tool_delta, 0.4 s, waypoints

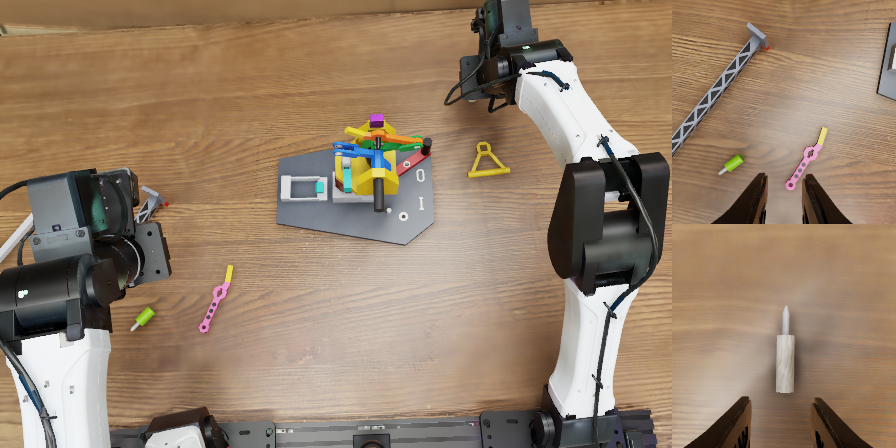R 212 823 538, -3 87 50, 100 0 6, 31. L -267 664 202, -9 90 44, 98 0 19, 19. Camera 900, -3 94 33, 100 4 0

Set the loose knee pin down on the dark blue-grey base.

R495502569499499501509 L500500500500500500499
